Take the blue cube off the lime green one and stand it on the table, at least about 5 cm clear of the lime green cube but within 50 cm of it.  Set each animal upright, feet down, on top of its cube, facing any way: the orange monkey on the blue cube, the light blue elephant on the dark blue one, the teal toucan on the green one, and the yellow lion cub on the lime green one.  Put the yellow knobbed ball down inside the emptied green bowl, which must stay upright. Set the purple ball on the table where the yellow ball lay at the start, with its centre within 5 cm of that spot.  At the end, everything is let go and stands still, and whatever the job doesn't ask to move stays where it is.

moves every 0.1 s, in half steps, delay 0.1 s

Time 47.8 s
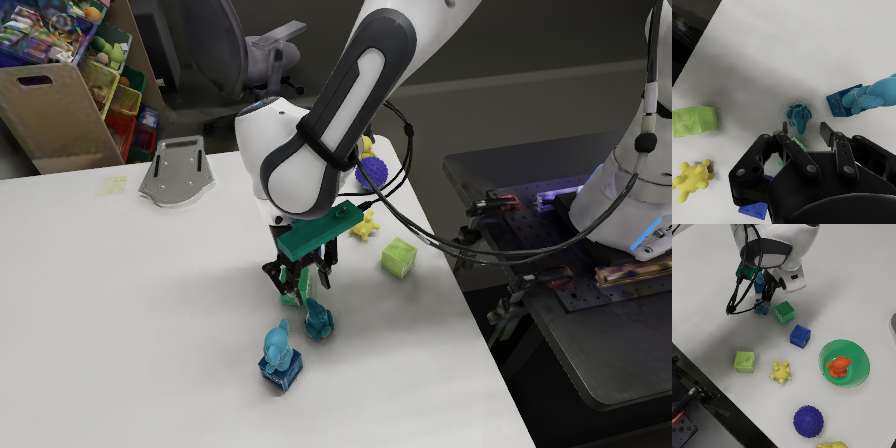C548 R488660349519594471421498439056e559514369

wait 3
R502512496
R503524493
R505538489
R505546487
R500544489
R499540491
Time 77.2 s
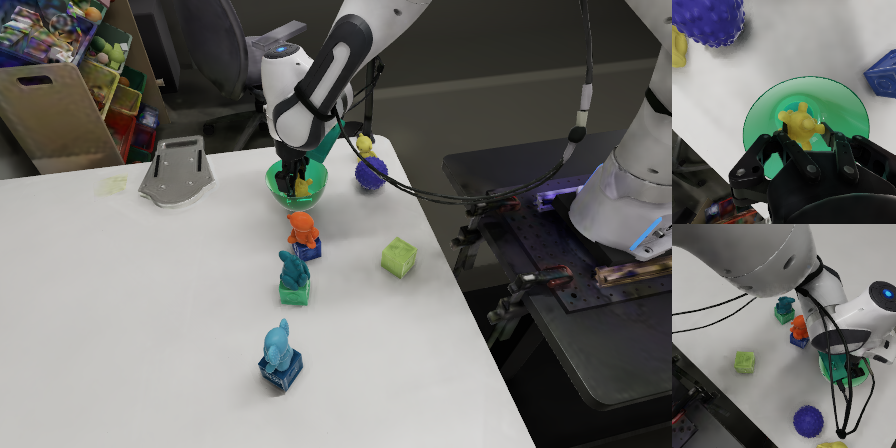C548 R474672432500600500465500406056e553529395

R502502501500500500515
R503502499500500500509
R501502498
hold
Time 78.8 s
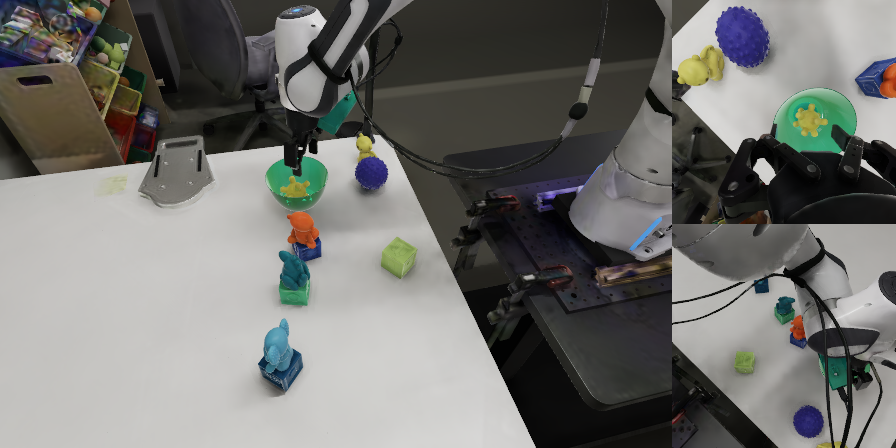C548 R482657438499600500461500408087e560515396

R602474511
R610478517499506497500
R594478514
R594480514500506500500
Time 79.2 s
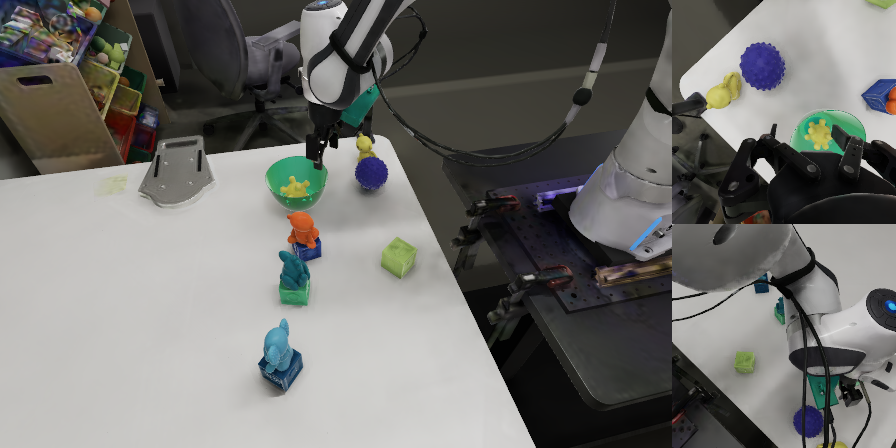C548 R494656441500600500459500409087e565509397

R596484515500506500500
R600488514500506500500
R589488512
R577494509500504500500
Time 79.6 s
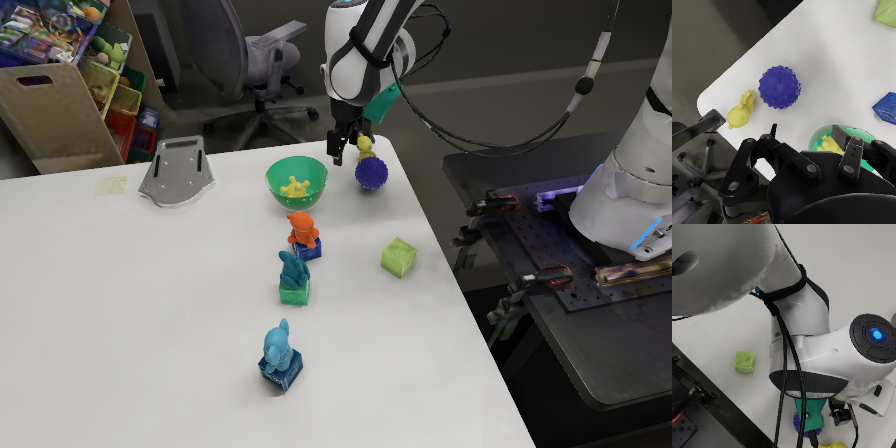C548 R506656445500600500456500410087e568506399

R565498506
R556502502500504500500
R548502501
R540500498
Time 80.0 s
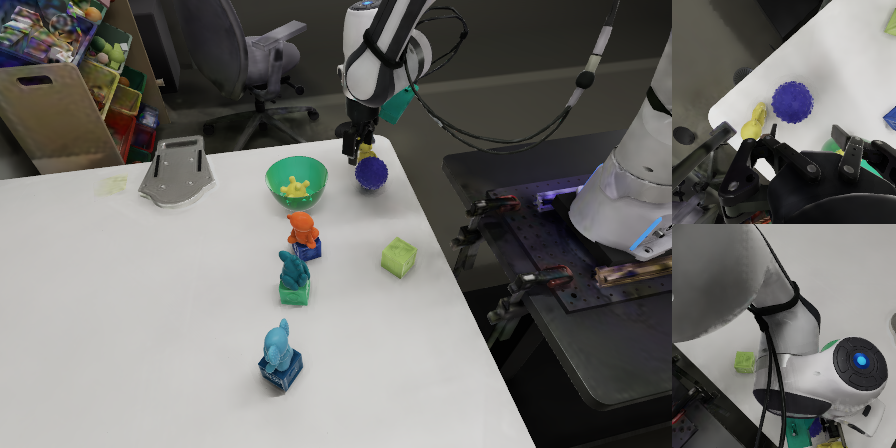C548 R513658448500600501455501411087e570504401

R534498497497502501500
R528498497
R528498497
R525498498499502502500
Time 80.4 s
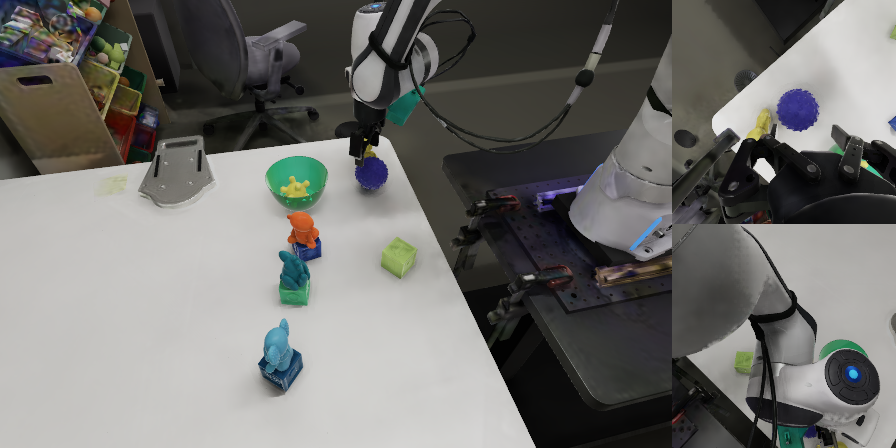C548 R518660449500600500453500411087e571504402

R526500496
R520498493
R516496494
R512494492
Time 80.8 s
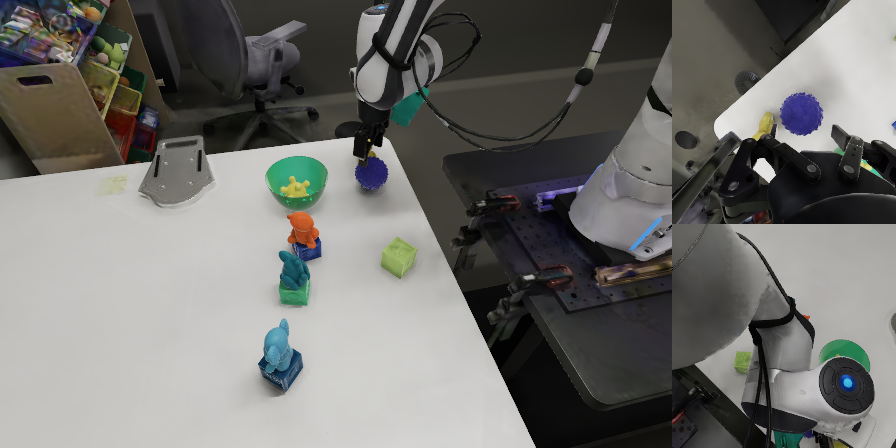C548 R520661449500600500453500412087e571504403

R509492493
R509492493
R509492493
R509492493
R507490494
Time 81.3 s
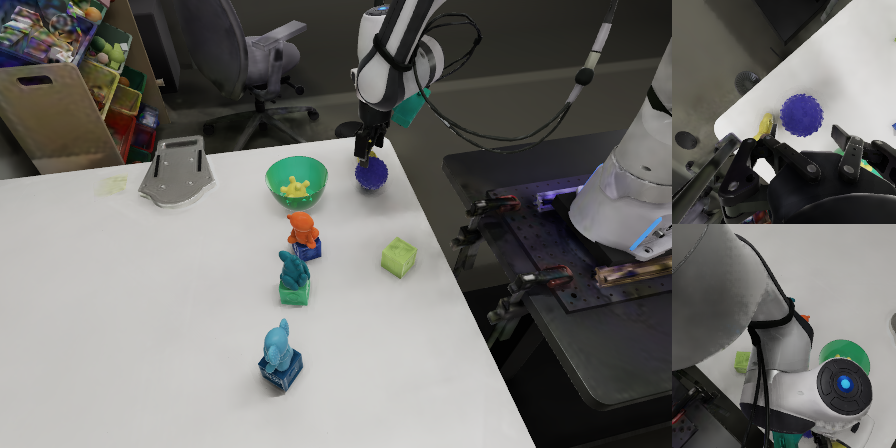C548 R520661449500600500453500412087e571504404

R504490495
R502492496
R501494498
hold
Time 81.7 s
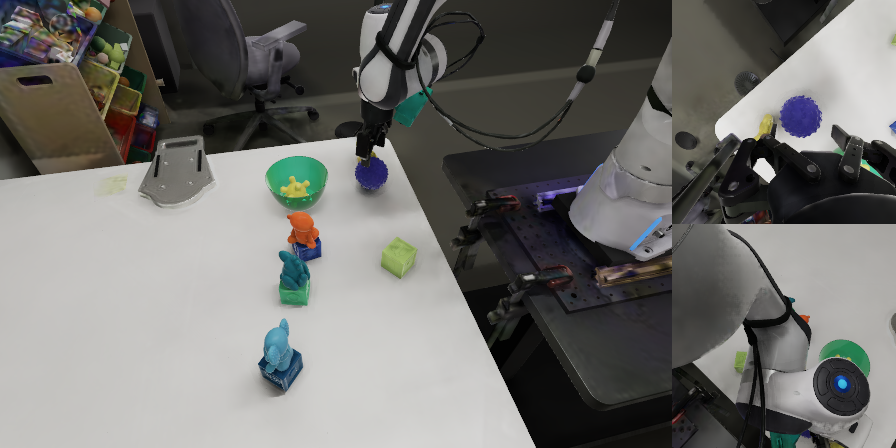C548 R521660448500600500453500412087e572503403

hold
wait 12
R499516502
R499528502
R497544501
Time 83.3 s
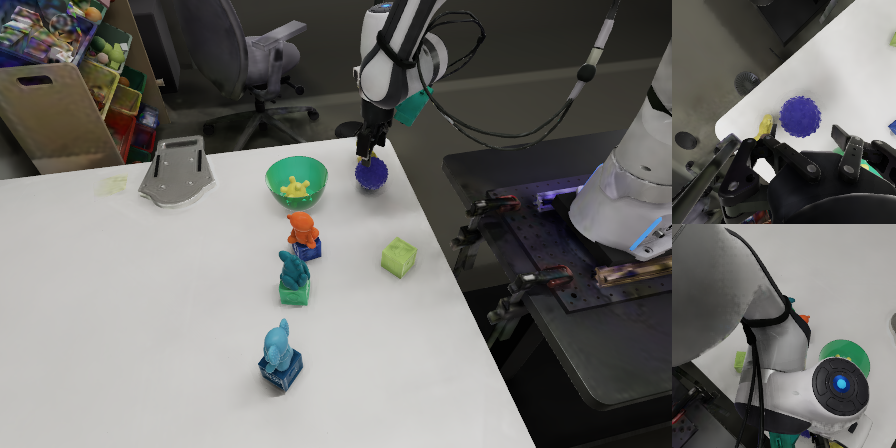C548 R522660448500600500453500412087e572503403

R494556504
R490562509
R489560511
R486552512
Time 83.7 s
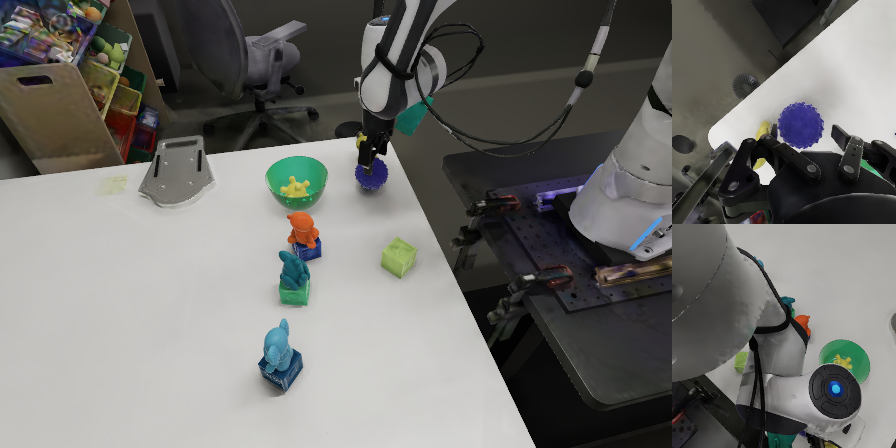C548 R523666447501600499453499412087e570507406

R486544512
R485536511
R485530511
R487528510
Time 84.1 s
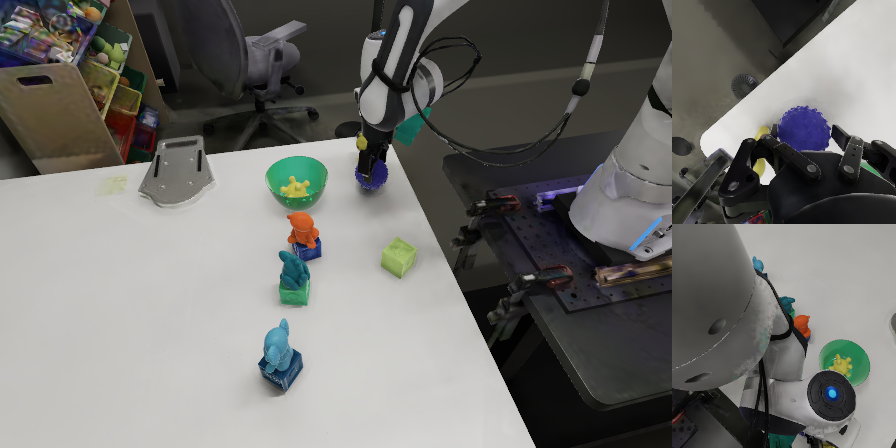C548 R523672447501600499453499412087e567512408

R487526510
R489524511
R489518511
R489512511
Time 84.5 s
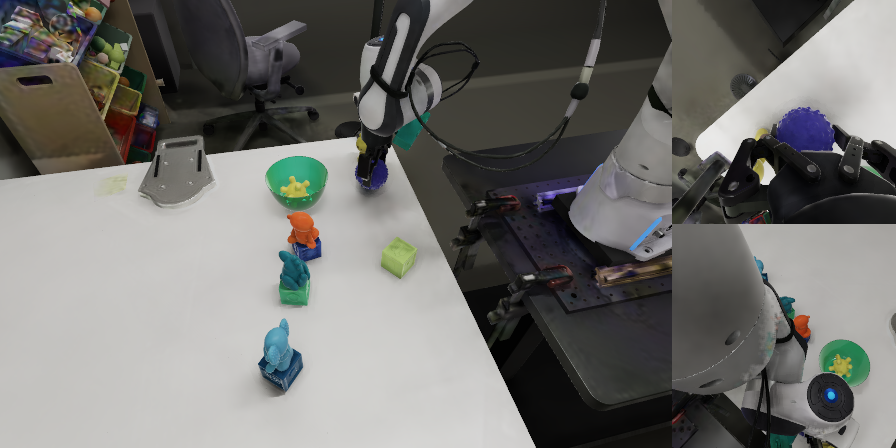C548 R523675447501600499453499412087e566514409

R488508508
R488506508
R491506507
R494506504
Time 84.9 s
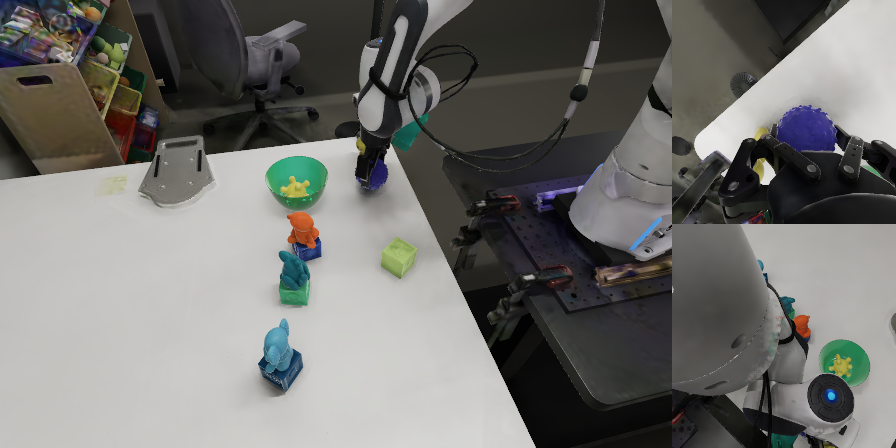C548 R522676448500600499453500412087e565515409

R498504504500500500460
R499500502500500500460
R502496501500500500460
R505498498499502497460
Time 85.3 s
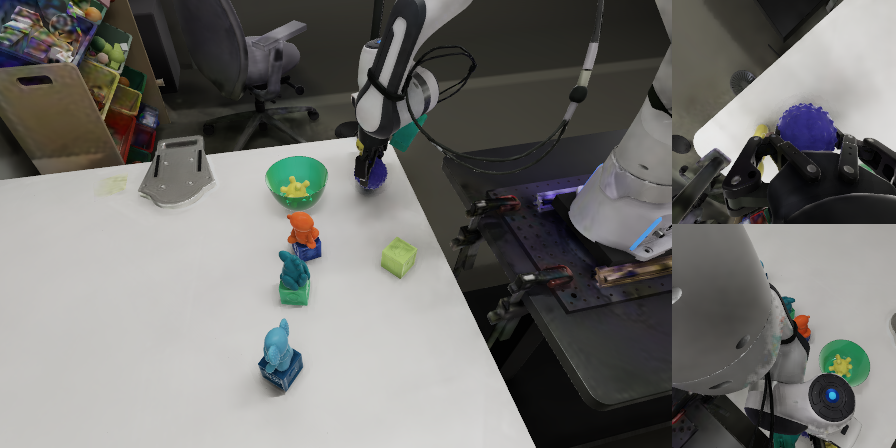C548 R521676449499600500453500412075e565515409

R505498498499502497460
R505498498499502497460
R505498498
R505500498
R505500498
R505500498
R507500499
R507500499
R505486489501500498490
R502472479
R498462454502500501490
R495452426
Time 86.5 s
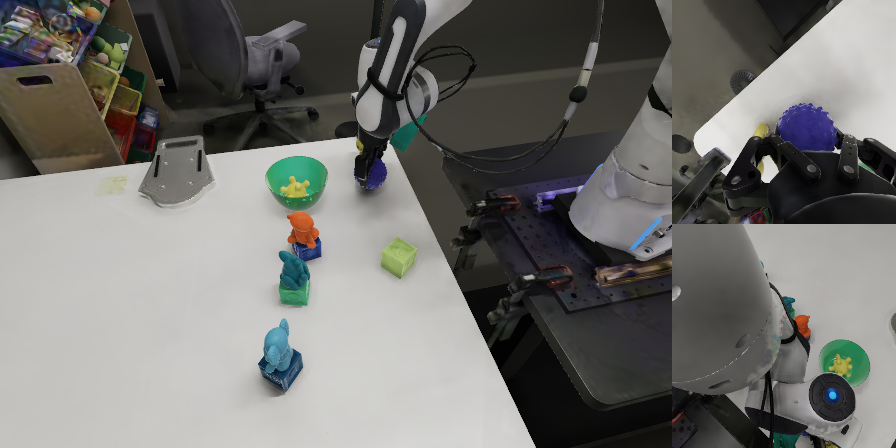C548 R520676448499600500453500412075e565515408

R493448404503502503490
R493448393505502504490
R497454401505504504490
R500460402505504504490
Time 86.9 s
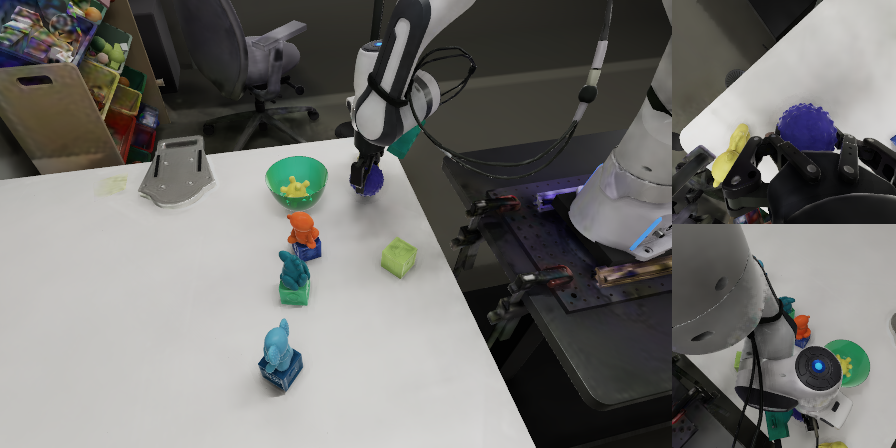C548 R517672437498600501454500411075e565511402

R500466404505504504490
R501470416503504503490
R500476413503504503490
R499480417504504506490
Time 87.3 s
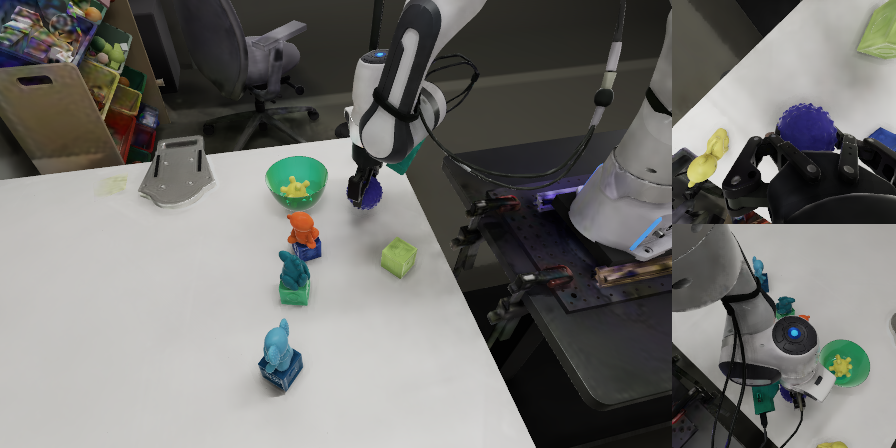C548 R515671425497600502454500411075e564509395

R502482429504504506490
R502490438503504503490
R505494448
R503496458503502503490
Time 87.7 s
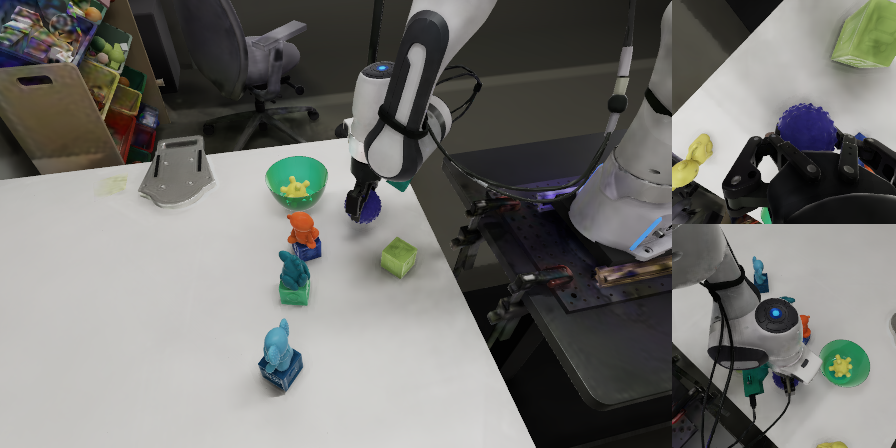C548 R514671414495600503454500411075e563509389

R502498464
R505506474
R507510483
R507512490
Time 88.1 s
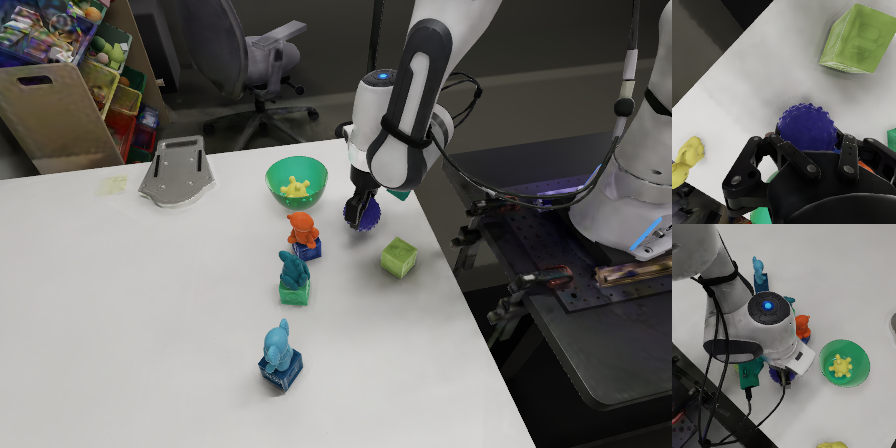C548 R513672409494600503454500411075e562509387

R504514491
R502514490
R498512490
R496506494
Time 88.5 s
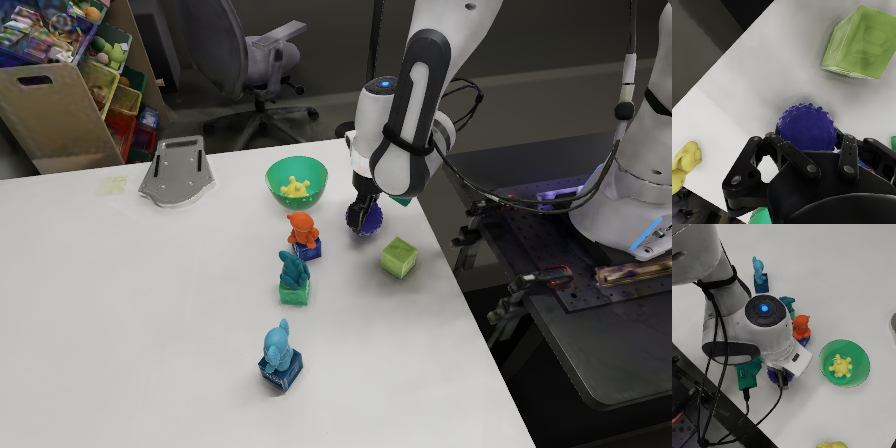C548 R514674408495600504454501411075e561511386

R493502495
R493498495
R493496495
R495494496
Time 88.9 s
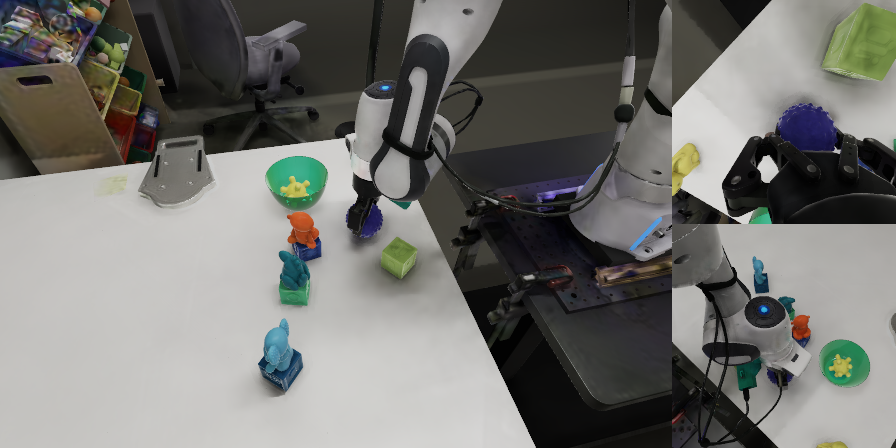C548 R514676408495600504454501411075e560512386

R495494496
R497496497
R499496497
R501496498
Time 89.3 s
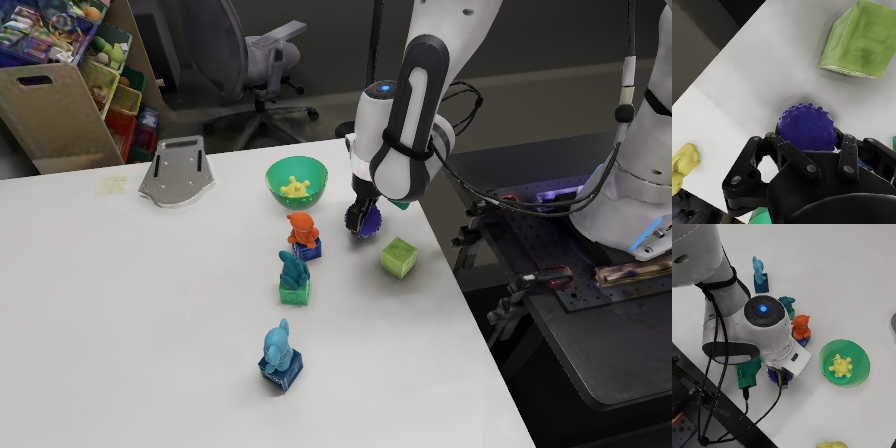C548 R514676407494600504453501412075e560512386

R501496498
R503496499
R503496499
R503496499
R503496499
R503498499
R503498499
R503498499
R503498499
R503498499
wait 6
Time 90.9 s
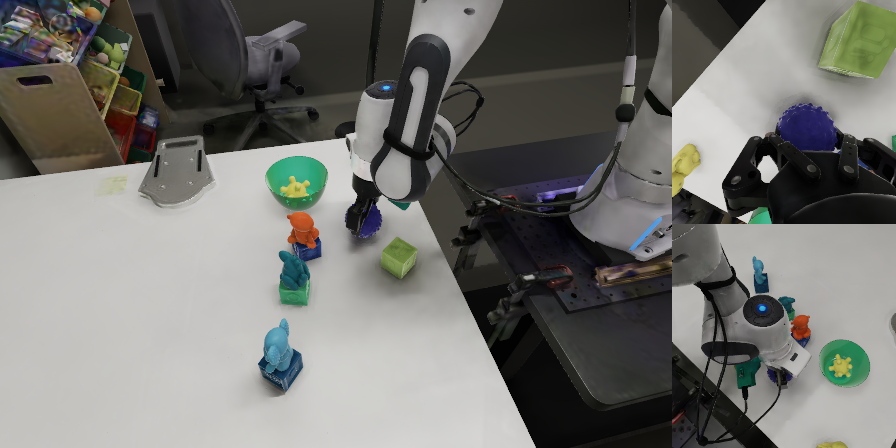C548 R514675407493600504453501412075e560512386

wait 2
R500500500500500500514
R500502500500500500512
R500502500500500500512
R500502500500500500506
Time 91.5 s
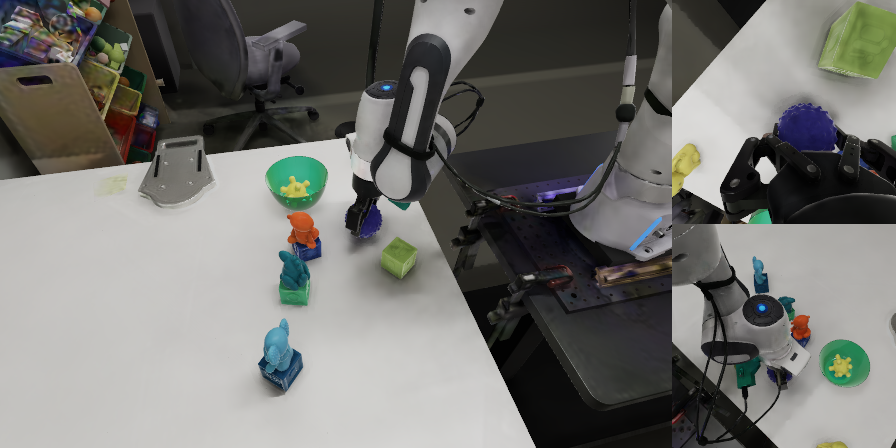C548 R514675407493600504453501412084e560512386

hold
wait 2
R503474499
R503446499
R505410509503508499500
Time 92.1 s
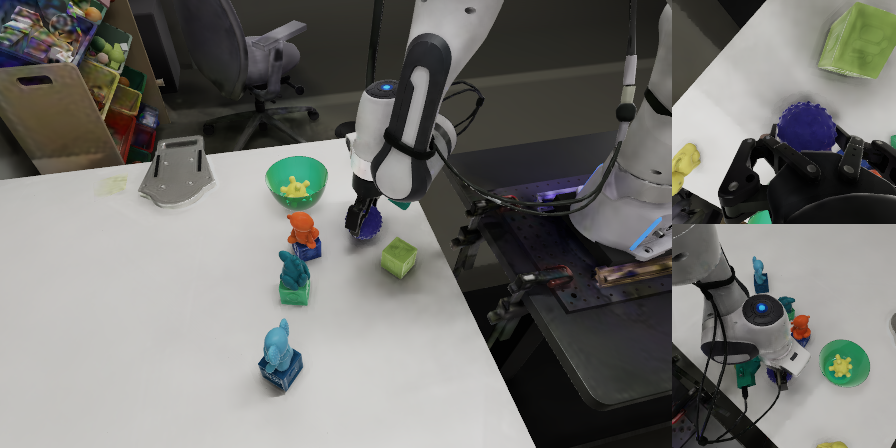C548 R513674407493600504453501412087e561511385

R508382521504516495500
R512374553503526493476
R515378578504534491476
R515408591503534493480
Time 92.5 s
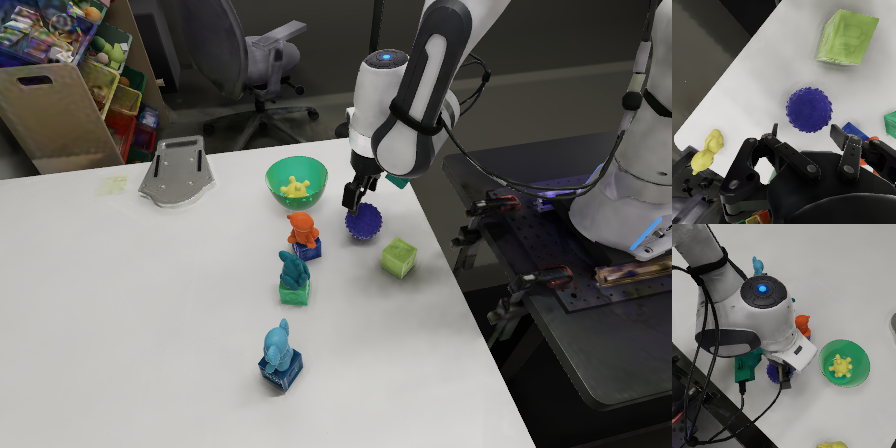C548 R513660413494599508446504416078e568502380

R516436596503530493490
R515460593503528493500
R509480567503520493500
R498488566503520493500
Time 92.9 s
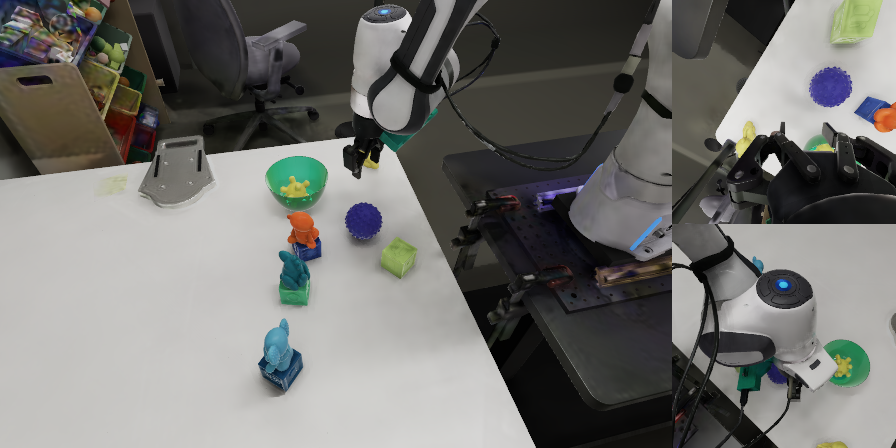C548 R516649427498599512433507426063e574496380

R491492572503520493500
R488494589505522493500
R487500577505518493500
R488508584505518493500
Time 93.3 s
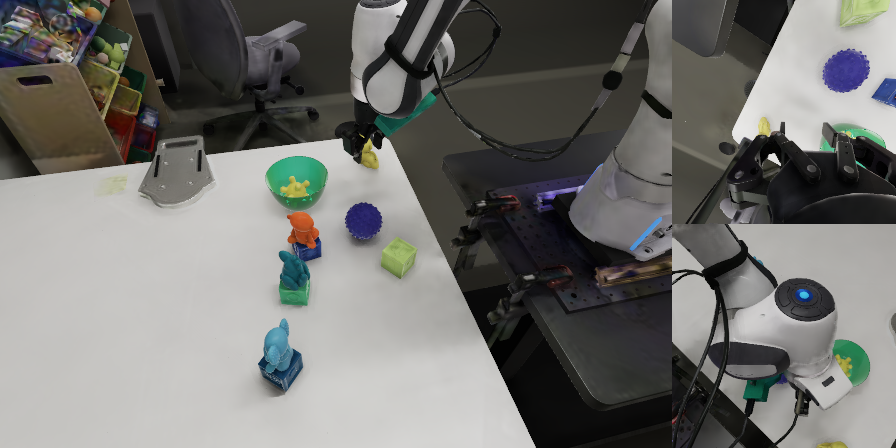C548 R517647437500599513425509434063e574496381

R488516590507520494500
R489520602508522492500
R489518587505518493500
R487524586505518493500
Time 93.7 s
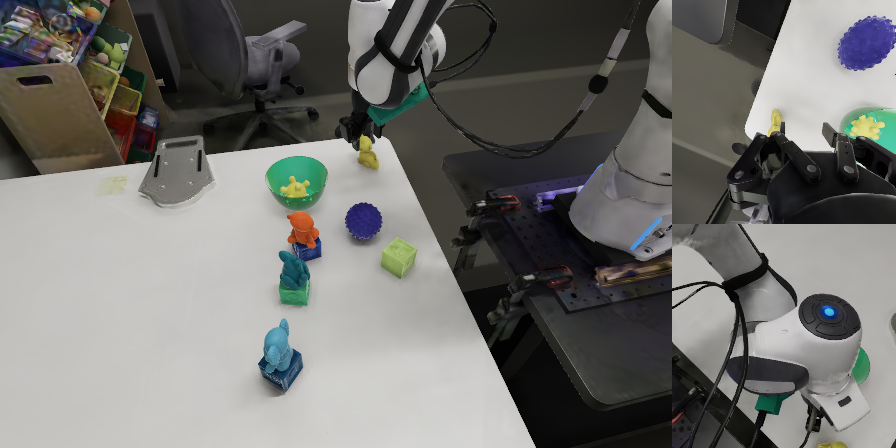C548 R517647448503599517419512442063e571499383

R486530590505520493500
R486536594507522494500
R485534581504518495500
R486542568504516495500
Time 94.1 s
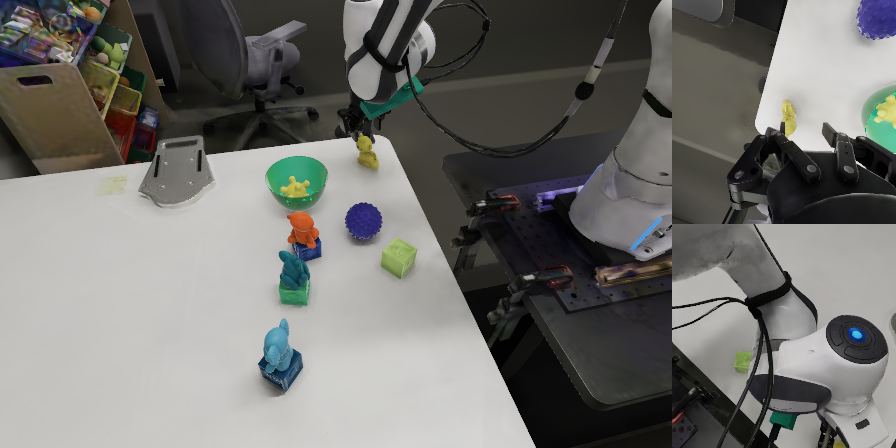C548 R517650460506598520414515451063e566504386

R486544553503516497500
R484546543502514496500
R485544535501512498500
R483540530501510498500
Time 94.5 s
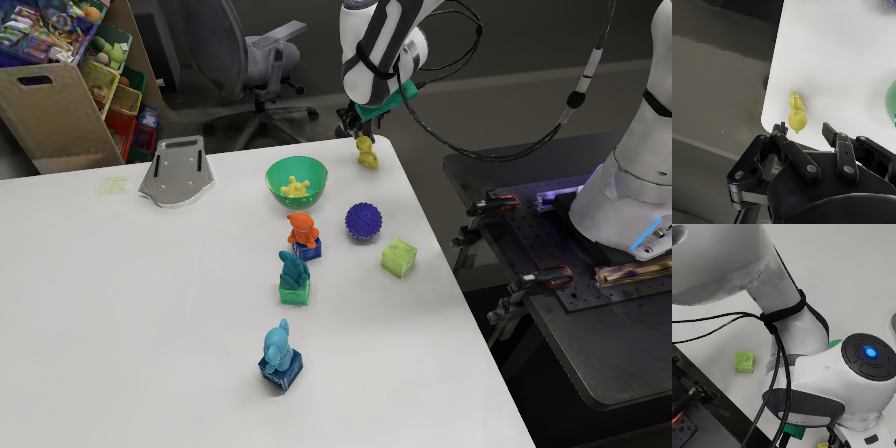C548 R518653467508597522411518457063e563509388

R485534526500510500500
R484532523498508499500
R484528522497508501500
R484528522497508501500
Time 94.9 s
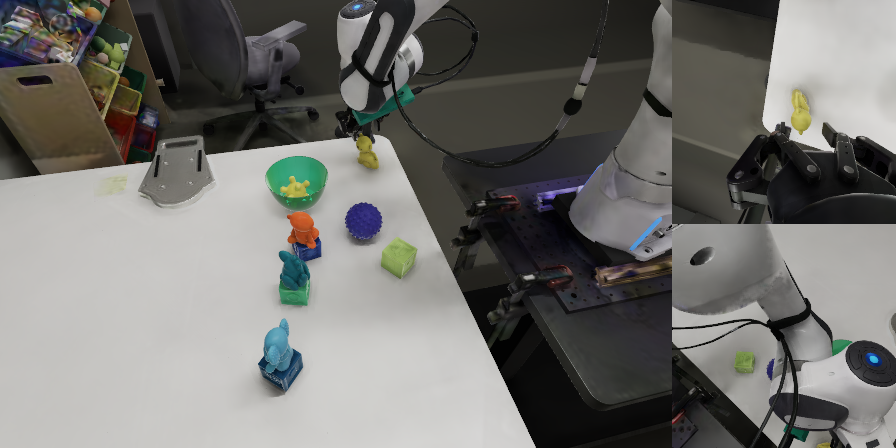C548 R518657470510597524410519461063e560514389

R485528520497508501500
R483526514497506501500
R483522510
R482520506
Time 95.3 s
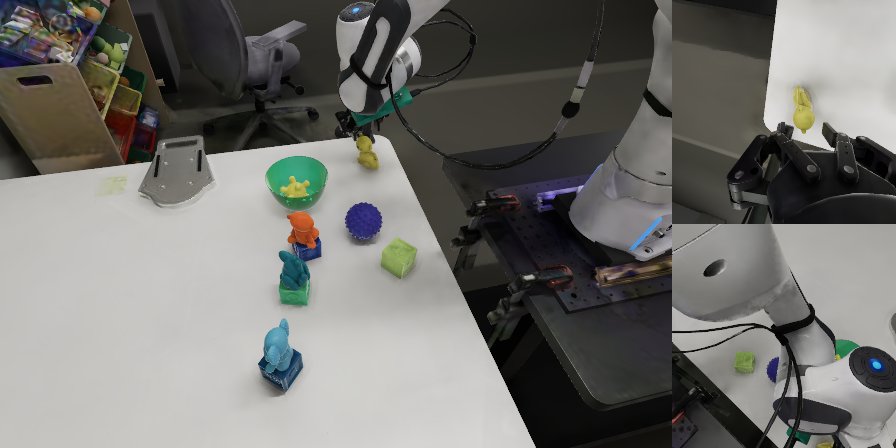C548 R518659472511596525409520464063e558516390

R483516504
R483516504
R488514503
R492510503
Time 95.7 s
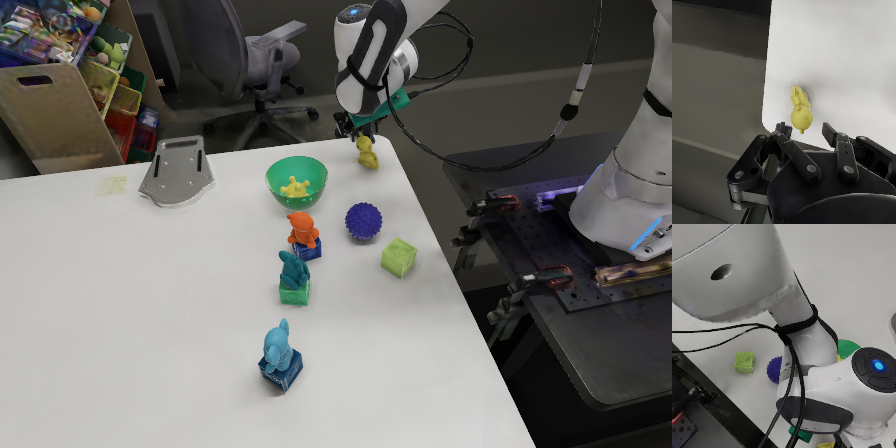C548 R517660473511596524408519465063e558517390

R497506503
hold
hold
R501496498
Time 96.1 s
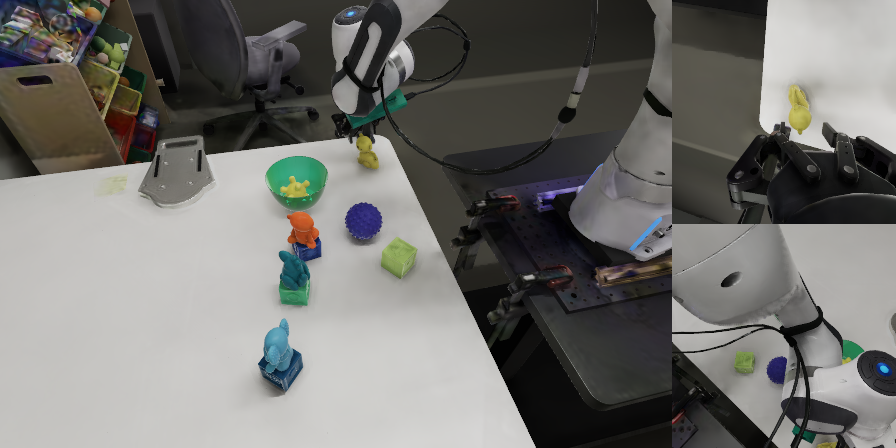C548 R516662473511597523408519465063e557519391

R501496498
R502496496
R502496496
R502496496
R502496496
R502496496
R502496496
R502496496
R502496496
R502496496
R503498497
R503498497
R503500497
R503500497
hold
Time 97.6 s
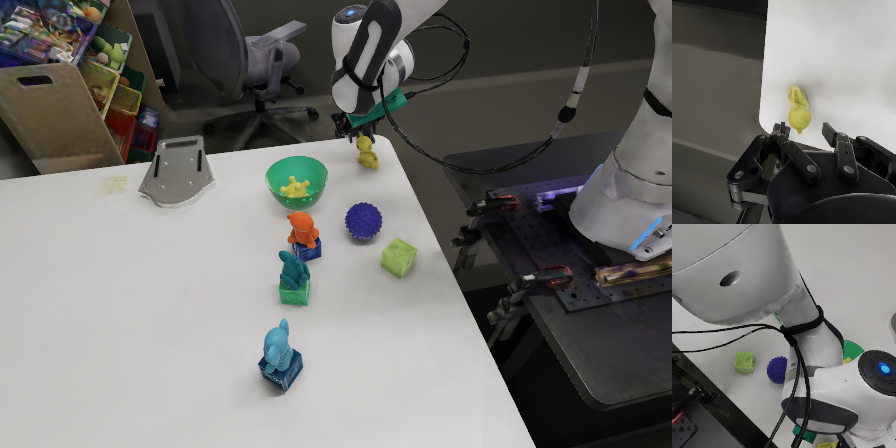C548 R516661473511597523408518465063e557518391

hold
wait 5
R507516503502502496500
R513528501503502493500
R512530503503502493500
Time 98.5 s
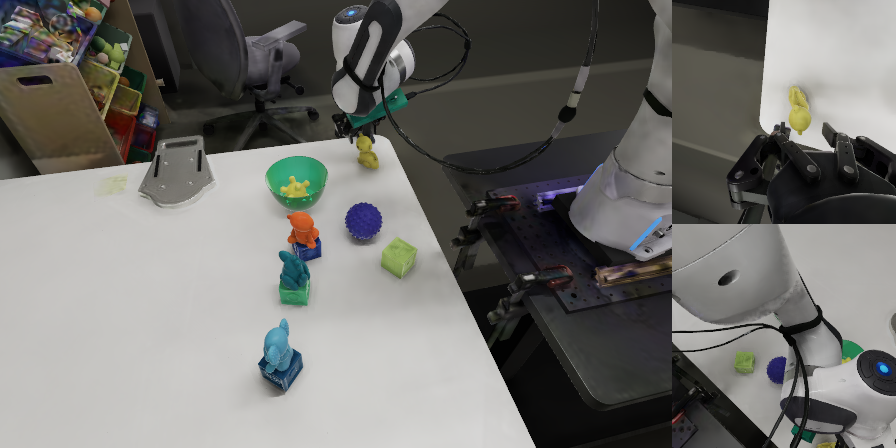C548 R516662472511597522408519464063e557518391

R509538508505502493500
R506540511504502495500
R502538516506502496500
R497538518505502498500
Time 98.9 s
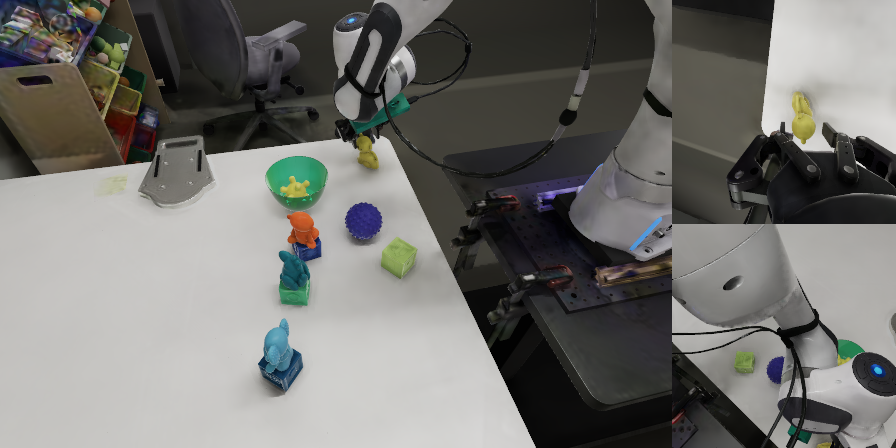C548 R519665471514597522409521464063e556520390

R492536523504504500500
R490536524506504502500
R487534525506504502500
R487530525506504502500
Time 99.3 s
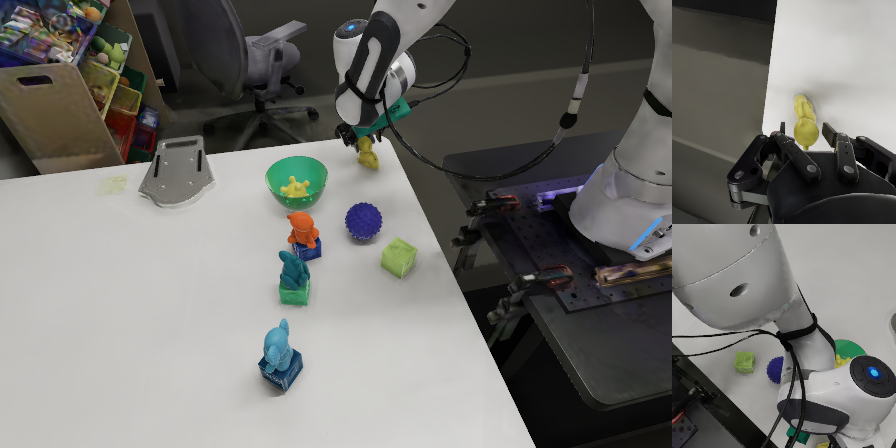C548 R520668471515596522410523464063e555522390

R486526522506504502500
R484522522505504504500
R485520520505504504500
R485518520505504504460
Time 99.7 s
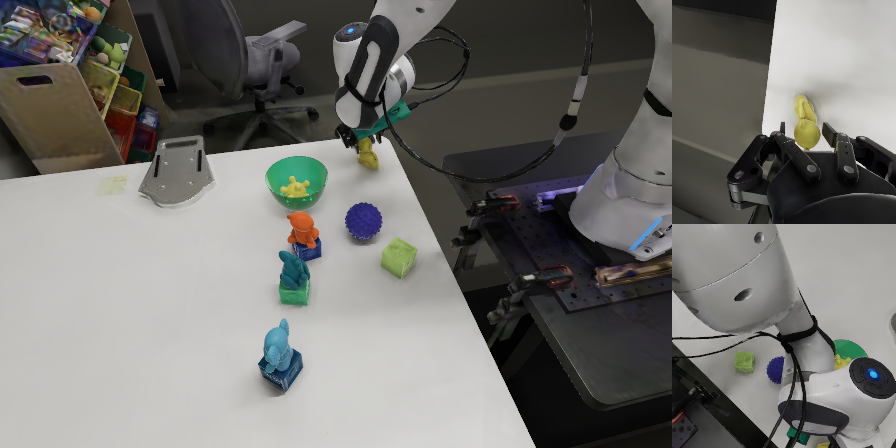C548 R520669472516596522410523464063e554523391

R485516520505504504460
R488514517504502502460
R493510512502502501460
R495506507502500501460
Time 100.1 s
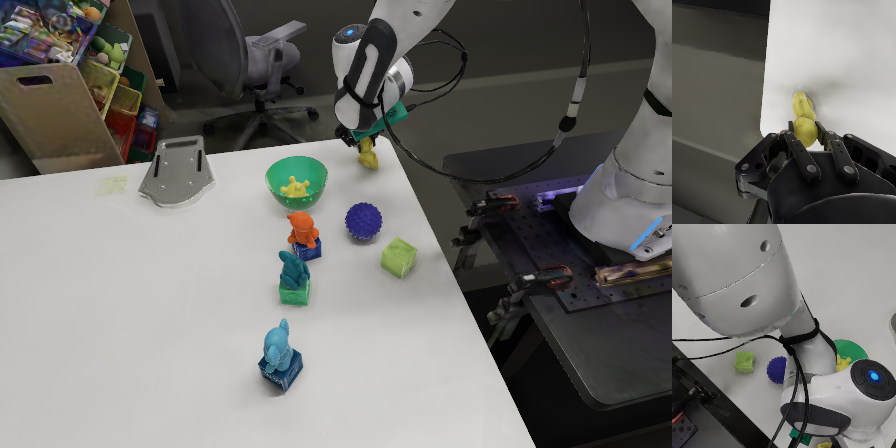C548 R519670474515596523409522465037e554525392

R497504503502500501464
R497504503502500501465
R497504503502500501465
R497504503
R497504503
R497504503
R497504503
R498486495500498500490
R499470487500494500490
R503450462500488500490
R507430438498482499490
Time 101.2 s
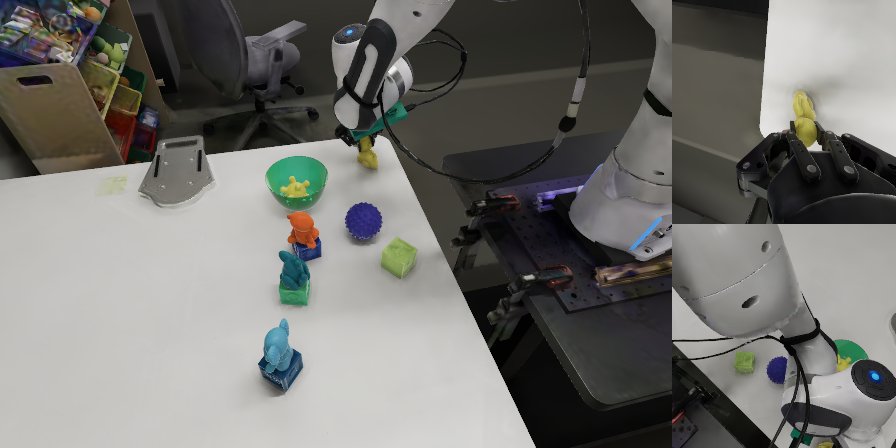C548 R518669474514596524409522465035e554524391

R518422412498478499490
R528422399497476497490
R537426394497476497490
R538442421497480497490
